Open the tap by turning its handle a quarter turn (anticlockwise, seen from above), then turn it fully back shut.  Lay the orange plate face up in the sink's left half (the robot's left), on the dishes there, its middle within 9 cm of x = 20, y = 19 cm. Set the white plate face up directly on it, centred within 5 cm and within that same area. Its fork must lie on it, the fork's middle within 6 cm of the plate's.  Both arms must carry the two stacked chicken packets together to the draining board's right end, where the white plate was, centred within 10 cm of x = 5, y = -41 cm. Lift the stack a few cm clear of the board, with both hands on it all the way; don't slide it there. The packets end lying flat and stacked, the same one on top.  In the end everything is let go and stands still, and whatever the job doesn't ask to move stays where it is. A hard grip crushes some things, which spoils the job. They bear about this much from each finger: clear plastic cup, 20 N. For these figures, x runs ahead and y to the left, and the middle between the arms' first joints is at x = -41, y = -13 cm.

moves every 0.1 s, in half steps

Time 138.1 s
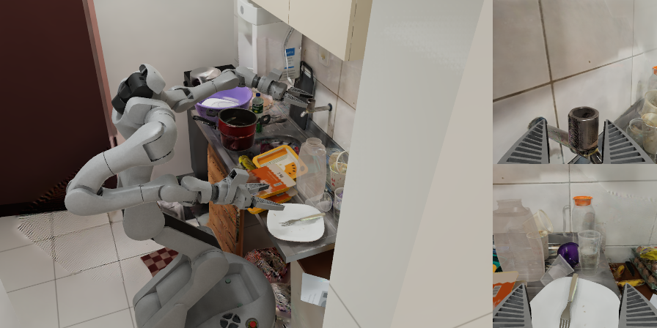C535 R529765580586534537538503408119e371723538 L573743730591519464462509408070e418727721

L443510507508492501496
L439514506513492501500
L441526491521496502494
L447534483527500502500
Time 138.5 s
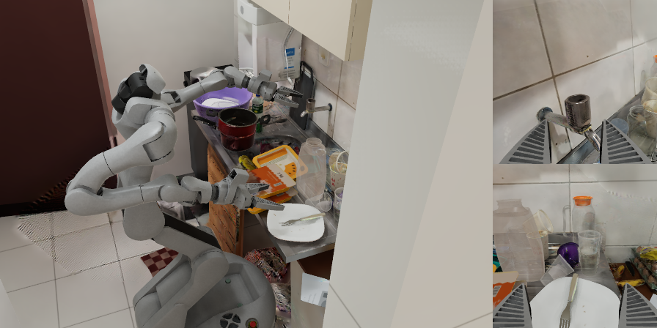C535 R529765580586534537538503408119e371723538 L562744731593522471467520408065e404730720

L453538472533504503495
L460538466538506502500
L462538465540506501495
L462538465539506501500
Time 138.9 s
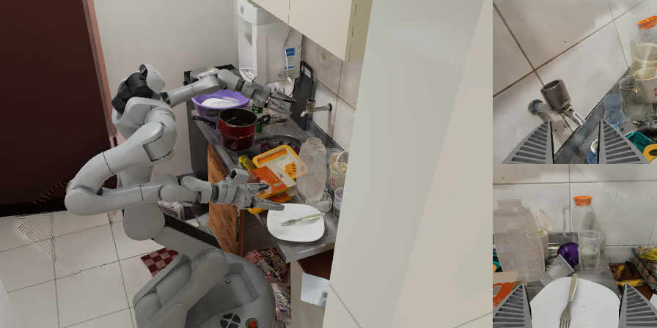C535 R529765580586534537538503408119e371723538 L555751726592529476464544418058e393730720

L461540463538506502495
L461540463538506502500
L461538463538508502494
L459538462538508502500
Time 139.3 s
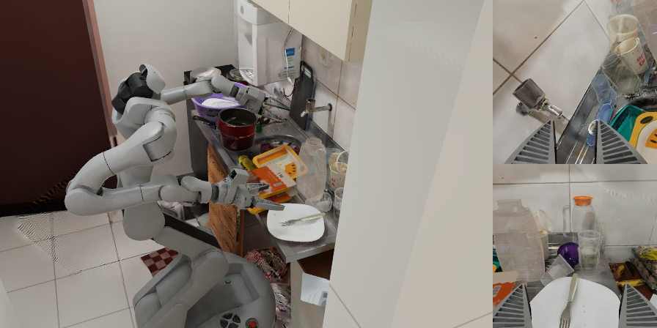C535 R529765580586534537538503408119e371723538 L548757720591536482461565434050e384727720

L461538463538506502495
L460542460537506504500
L461540463537506504495
L461540464538506502500
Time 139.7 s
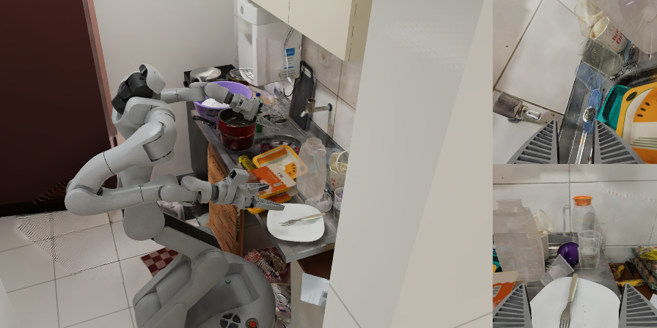C535 R529765580586534537538503408119e371723538 L541763714591541489459580457044e377723720

L461540464538506502495
L461542464537506504500
L461542464537506504495
L461540464537506504500
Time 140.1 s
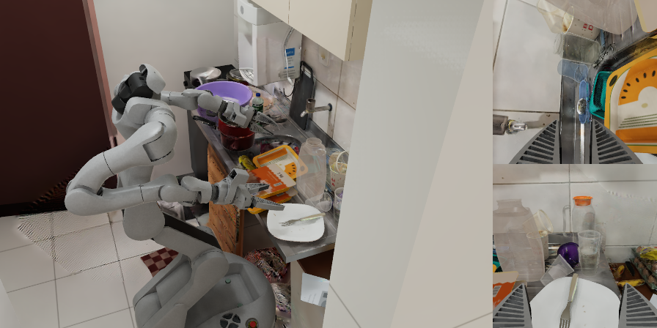C535 R529765580586534537538503408119e371723538 L534769708590544498457589483037e372718720

L459538468536508502500
L459536474536508502500
L453542483535510504500
L454536490533514503500
